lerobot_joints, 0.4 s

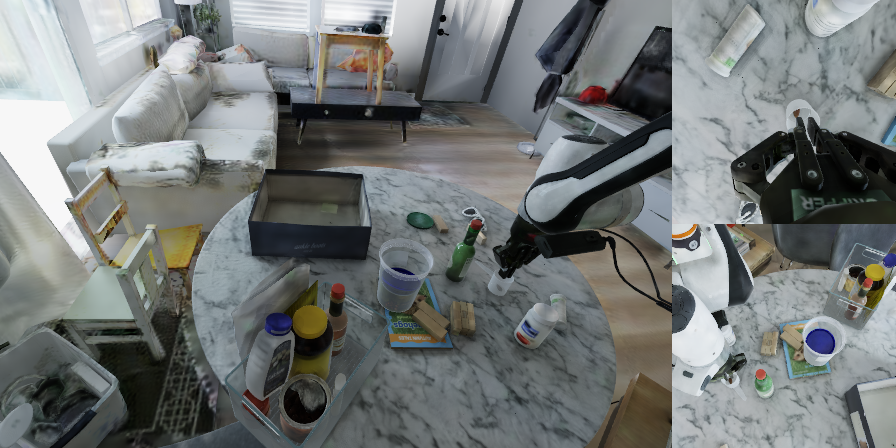R joints -24 16 -2 -135 3 152 -4, 458 -230 64, 0 1 -100, 43 90 1, 12. Camera 339 478 607, 57 -55 -61, -65 -75 8
{"j1.pos": -24.4, "j2.pos": 15.6, "j3.pos": -2.0, "j4.pos": -135.2, "j5.pos": 3.1, "j6.pos": 152.0, "j7.pos": -4.1, "grip.pos": 13}

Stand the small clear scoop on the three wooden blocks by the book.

{"j1.pos": -24.1, "j2.pos": 13.6, "j3.pos": -2.3, "j4.pos": -135.6, "j5.pos": 2.3, "j6.pos": 150.6, "j7.pos": -3.4, "grip.pos": 63}
